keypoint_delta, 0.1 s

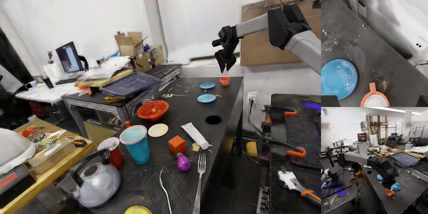R 323 344 936, -15 80 59, 97 0 25, 33. Camera 439, -11 47 88, 97 22 0

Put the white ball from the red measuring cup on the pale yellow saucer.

R501479493510498506489498500
